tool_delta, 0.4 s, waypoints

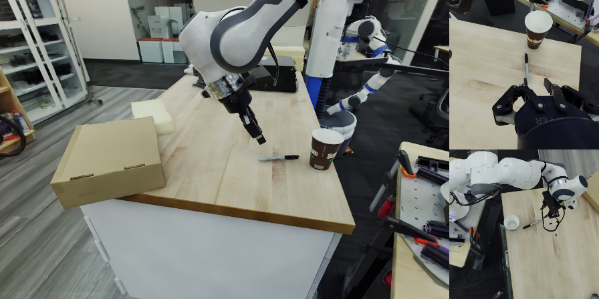R 104 329 569, 54 84 4, 6 1 -100, 49. Camera 433, 0 55 83, 100 0 0

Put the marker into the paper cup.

R476491539502505493499
